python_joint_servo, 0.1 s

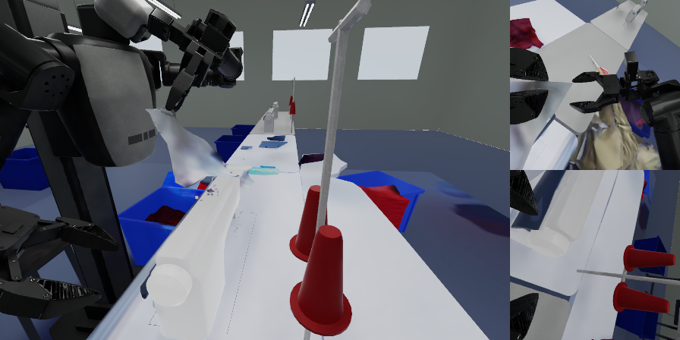R joints 31 -8 -60 -140 -3 42 78, 279 -436 240, 76 33 -56, 41 -91 2, 92. L joints -92 22 -74 -117 33 27 -46, 297 -233 455, -16 -79 -59, -55 57 -61, 9. Camera 512 -667 496, -10 93 -36, 99 11 0
right.servo_j([0.537, -0.148, -1.039, -2.435, -0.047, 0.734, 1.357])
right.gripper.move(0.092)
left.servo_j([-1.600, 0.380, -1.298, -2.038, 0.568, 0.467, -0.802])
left.gripper.move(0.009)

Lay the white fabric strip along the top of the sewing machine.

left.servo_j([-1.521, 0.299, -1.361, -2.037, 0.536, 0.587, -0.620])
left.gripper.move(0.000)
